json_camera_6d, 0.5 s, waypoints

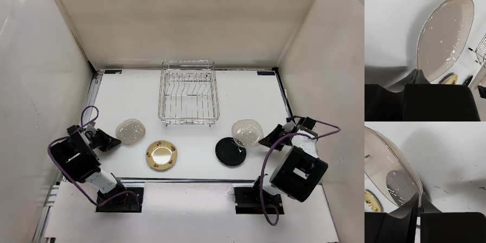R 383 94 955, -31 -4 95, 69 67 25, 3. L -328 101 1017, 42 -17 89, 53 -75 -39, 3. Camera 952, -1 -51 -86
{"right": {"position": [0.383, 0.094, 0.955], "rotation": [0.651, -0.738, 0.179, 0.694, 0.674, 0.254], "gripper": 0.003}, "left": {"position": [-0.328, 0.101, 1.017], "rotation": [-0.738, -0.635, 0.228, 0.529, -0.754, -0.388], "gripper": 0.003}}

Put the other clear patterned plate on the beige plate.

{"right": {"position": [0.319, 0.140, 0.937], "rotation": [0.489, -0.811, 0.321, 0.750, 0.579, 0.320], "gripper": 0.000}, "left": {"position": [-0.329, 0.090, 1.000], "rotation": [-0.737, -0.638, 0.224, 0.544, -0.756, -0.364], "gripper": 0.000}}
